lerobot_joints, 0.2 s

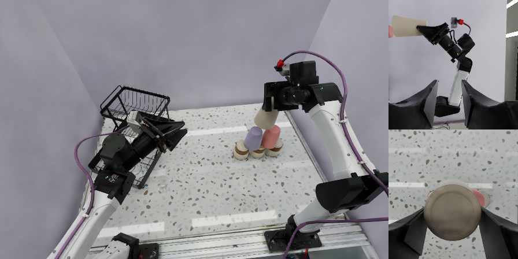R joints 3 93 110 -59 0 2, 408 -281 340, 74 5 -67, 3 -100 -3, 68. L joints -22 57 54 9 27 -95, 265 77 427, 64 -76 9, -3 10 99, 34. Camera -108 56 873, 63 -3 -78, -9 -100 -3
{"right_j1.pos": 2.6, "right_j2.pos": 93.0, "right_j3.pos": 110.4, "right_j4.pos": -58.9, "right_j5.pos": -0.1, "right_j6.pos": 1.9, "right_grip.pos": 77, "left_j1.pos": -22.4, "left_j2.pos": 56.8, "left_j3.pos": 53.7, "left_j4.pos": 9.3, "left_j5.pos": 27.0, "left_j6.pos": -95.1, "left_grip.pos": 39}

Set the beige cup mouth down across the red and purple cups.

{"right_j1.pos": 1.9, "right_j2.pos": 92.3, "right_j3.pos": 108.5, "right_j4.pos": -59.6, "right_j5.pos": 1.1, "right_j6.pos": 1.0, "right_grip.pos": 31, "left_j1.pos": -22.4, "left_j2.pos": 56.8, "left_j3.pos": 53.7, "left_j4.pos": 9.3, "left_j5.pos": 27.0, "left_j6.pos": -95.1, "left_grip.pos": 38}
